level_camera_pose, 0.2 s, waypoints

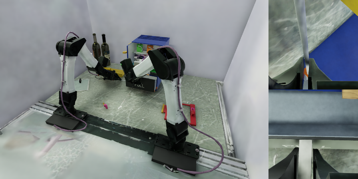R 29 524 848, 33 44 84, 93 -1 -36, 12. L -122 595 987, 52 69 51, 28 -70 66, 4. Camera 627, 0 58 82, 100 0 0
R507631462533544584593499464012 L469649497552569551528430566004

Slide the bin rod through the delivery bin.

R509635467536528589593499463000 L469649497552569551528430566000
